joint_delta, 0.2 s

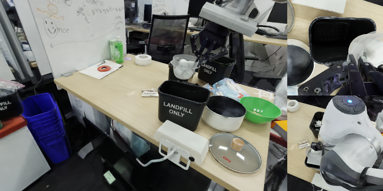R joints -7 -8 10 -139 15 145 56, 537 40 276, 26 12 -96, 87 40 29, 7. Camera 262 501 468, 65 -53 -54, -63 -78 1

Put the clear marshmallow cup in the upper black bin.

R499530510504483525527501
